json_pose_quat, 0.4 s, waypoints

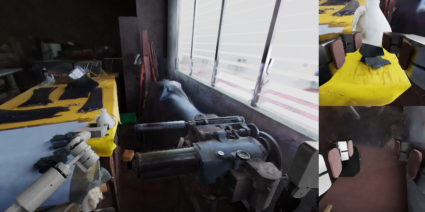R 363 -446 77, 0 0 -100, -5 -100 0, 101. L 979 414 62, 92 14 -36, 13 -99 -4, 51. Base. Head 0 23. Camera 49 0 599, 92 0 -38, 0 -100 -1
{"right": {"position": [0.363, -0.446, 0.077], "rotation": [0.001, -1.000, 0.024, 0.000], "gripper": 0.101}, "left": {"position": [0.979, 0.414, 0.062], "rotation": [0.054, -0.822, -0.044, -0.565], "gripper": 0.051}, "base": [0.000, 0.000, 0.000], "head": [0.000, 0.394]}

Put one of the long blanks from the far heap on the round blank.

{"left": {"position": [0.982, 0.411, 0.062], "rotation": [0.054, -0.822, -0.045, -0.565], "gripper": 0.050}}
